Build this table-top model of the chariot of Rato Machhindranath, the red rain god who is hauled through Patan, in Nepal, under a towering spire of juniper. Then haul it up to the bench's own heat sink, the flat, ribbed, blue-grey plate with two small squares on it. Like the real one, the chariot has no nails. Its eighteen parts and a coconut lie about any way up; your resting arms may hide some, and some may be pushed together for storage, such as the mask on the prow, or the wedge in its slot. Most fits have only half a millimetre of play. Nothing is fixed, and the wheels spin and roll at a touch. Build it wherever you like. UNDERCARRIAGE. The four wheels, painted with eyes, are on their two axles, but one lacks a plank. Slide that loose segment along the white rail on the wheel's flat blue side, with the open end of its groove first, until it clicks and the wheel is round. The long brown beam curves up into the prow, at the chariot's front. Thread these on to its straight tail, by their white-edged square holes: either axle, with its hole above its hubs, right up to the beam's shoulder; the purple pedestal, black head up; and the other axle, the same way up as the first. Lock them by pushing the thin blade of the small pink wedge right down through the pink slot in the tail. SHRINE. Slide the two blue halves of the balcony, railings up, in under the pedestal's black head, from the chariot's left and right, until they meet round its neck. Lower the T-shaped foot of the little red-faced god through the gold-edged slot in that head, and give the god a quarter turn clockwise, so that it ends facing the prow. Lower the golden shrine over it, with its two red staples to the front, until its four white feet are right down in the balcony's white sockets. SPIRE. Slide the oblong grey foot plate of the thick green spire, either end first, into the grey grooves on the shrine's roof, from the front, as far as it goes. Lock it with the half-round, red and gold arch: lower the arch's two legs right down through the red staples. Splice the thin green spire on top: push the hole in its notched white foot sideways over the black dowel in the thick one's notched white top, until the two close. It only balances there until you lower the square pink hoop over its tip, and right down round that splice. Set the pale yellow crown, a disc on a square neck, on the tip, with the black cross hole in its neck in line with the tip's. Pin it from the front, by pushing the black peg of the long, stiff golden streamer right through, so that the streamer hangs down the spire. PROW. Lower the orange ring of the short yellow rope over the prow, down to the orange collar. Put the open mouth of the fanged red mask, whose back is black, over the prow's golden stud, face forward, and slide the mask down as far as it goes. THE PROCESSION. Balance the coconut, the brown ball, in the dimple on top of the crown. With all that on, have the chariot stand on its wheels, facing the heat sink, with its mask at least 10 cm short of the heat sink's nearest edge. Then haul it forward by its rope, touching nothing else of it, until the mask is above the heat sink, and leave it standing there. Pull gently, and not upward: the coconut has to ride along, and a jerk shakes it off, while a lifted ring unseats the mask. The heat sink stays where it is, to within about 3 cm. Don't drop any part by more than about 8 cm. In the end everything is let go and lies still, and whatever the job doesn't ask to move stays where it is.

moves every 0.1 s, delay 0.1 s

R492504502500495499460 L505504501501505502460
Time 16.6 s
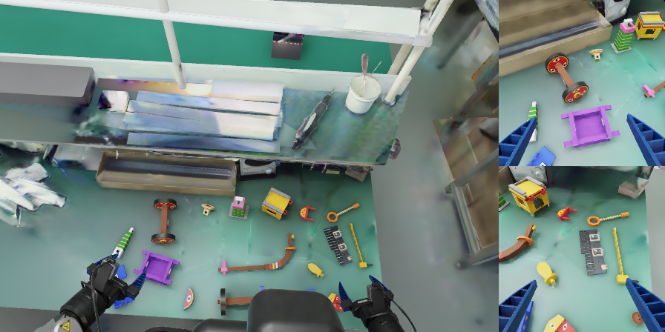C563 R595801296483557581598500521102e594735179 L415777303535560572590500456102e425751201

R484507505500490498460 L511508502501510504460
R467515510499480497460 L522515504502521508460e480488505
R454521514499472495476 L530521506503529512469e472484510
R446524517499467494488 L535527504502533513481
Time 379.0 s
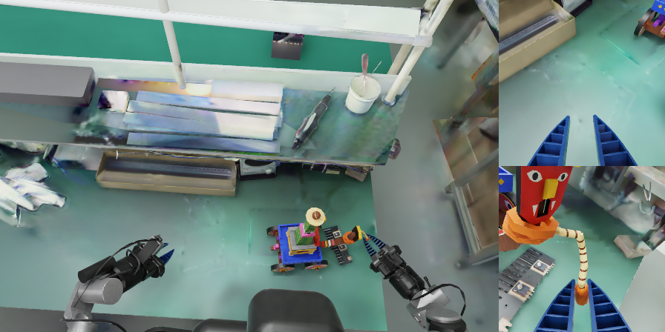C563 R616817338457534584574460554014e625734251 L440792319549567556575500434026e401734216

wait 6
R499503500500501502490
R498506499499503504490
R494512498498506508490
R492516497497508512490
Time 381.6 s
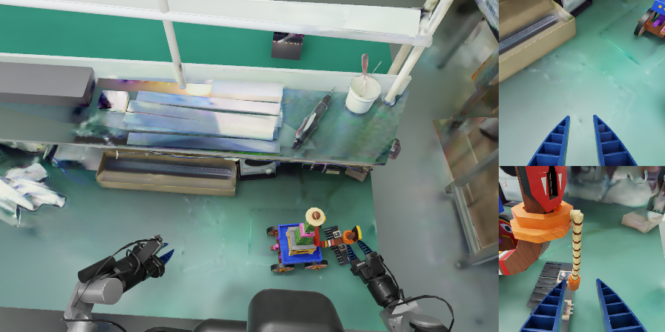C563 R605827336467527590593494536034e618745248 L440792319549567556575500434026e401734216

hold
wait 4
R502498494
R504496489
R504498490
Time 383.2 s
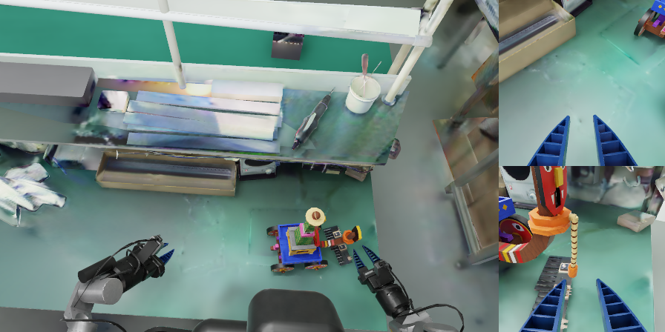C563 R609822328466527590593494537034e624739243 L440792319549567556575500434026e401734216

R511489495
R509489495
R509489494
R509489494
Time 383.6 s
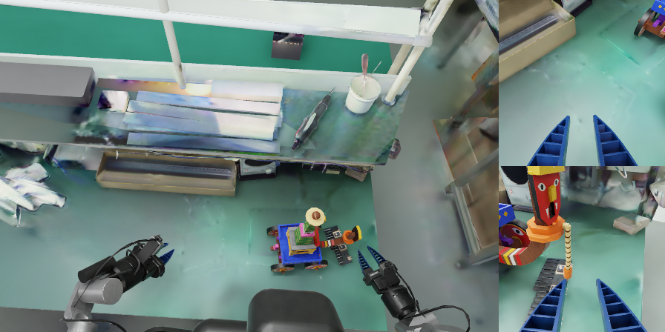C563 R612818326466527590593494537034e627735242 L440792319549567556575500434026e401734216

R510489495
R510489496
R508490497
R504495498
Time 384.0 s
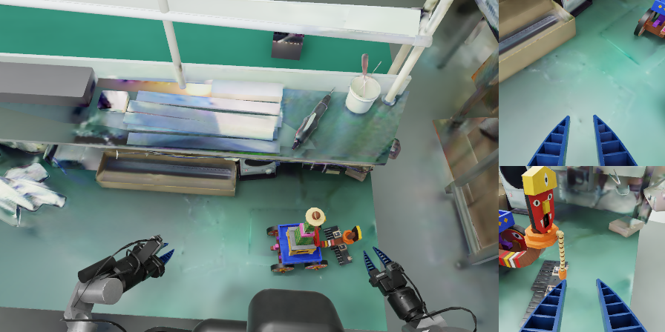C563 R616814325466527590593494537034e629731241 L440792319549567556575500434026e401734216

R502498499
hold
hold
hold
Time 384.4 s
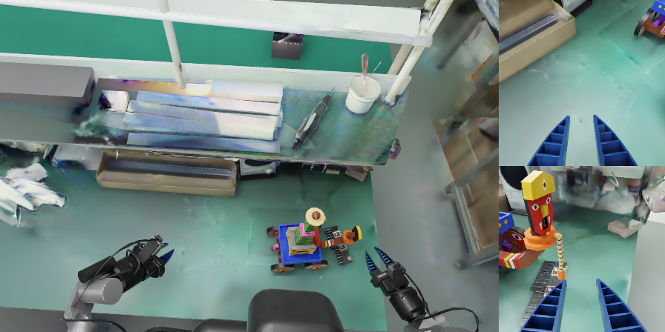C563 R616813324466527590593494537034e630730241 L440792319549567556575500434026e401734216

hold
hold
hold
hold
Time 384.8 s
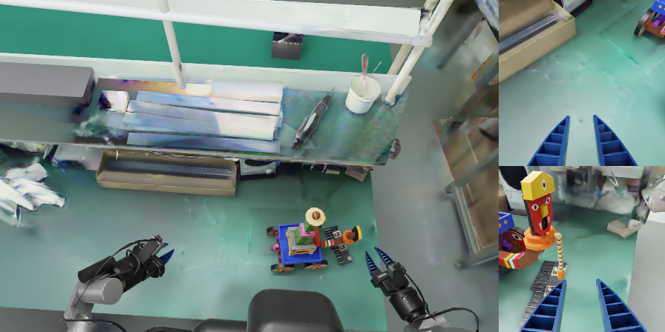C563 R617813324466527590593494536034e630730240 L440792319549567556575500434026e401734216

hold
hold
hold
hold
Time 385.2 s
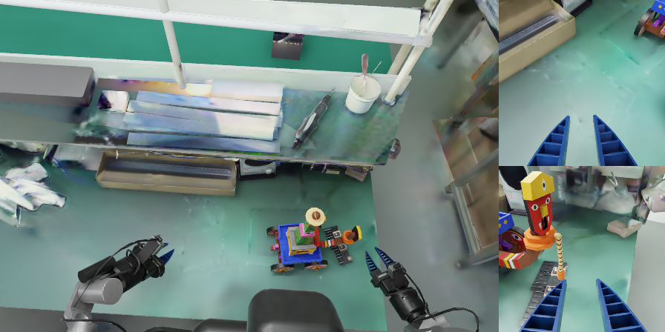C563 R617813324466527590593494536034e630730240 L440792319549567556575500434026e401734216

hold
hold
hold
hold
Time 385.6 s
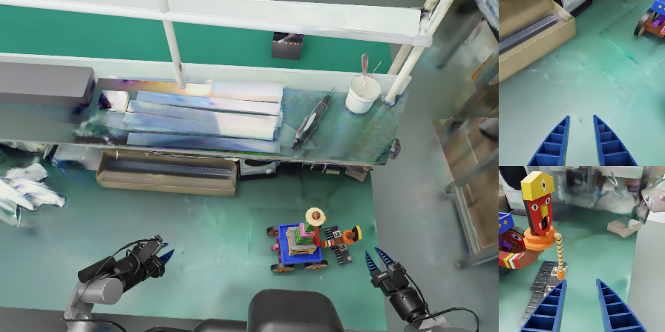C563 R617813324466527590593494536034e630730240 L440792319549567556575500434026e401734216

done
